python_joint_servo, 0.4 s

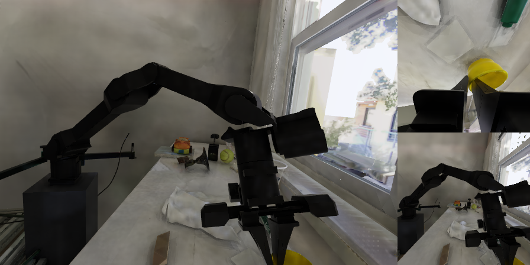R joints -41 146 130 -53 18 -115, 397 -416 34, 5 -45 -89, 94 -28 19, 3. Camera 217 -619 248, 27 95 -14, 96 -26 8
arm.servo_j([-0.713, 2.544, 2.262, -0.928, 0.315, -2.013])
arm.gripper.move(0.003)

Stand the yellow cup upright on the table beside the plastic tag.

arm.servo_j([-0.714, 2.558, 2.274, -0.934, 0.313, -2.013])
arm.gripper.move(0.025)
